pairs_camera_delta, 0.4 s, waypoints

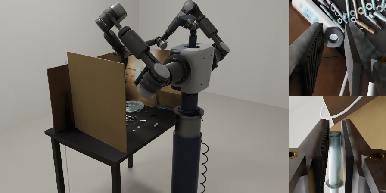R -203 -299 1970, -90 34 -26, 38 92 -11, 10. L -197 -36 1898, -26 64 72, 11 76 -64, 17. Camera 870, 0 -94 -34

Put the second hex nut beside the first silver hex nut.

R: position x=+0 y=+0 z=+0 grip=-10 | L: position x=+22 y=+241 z=-62 rotation rx=-30.0 ry=+17.0 rz=+13.4 grip=-5
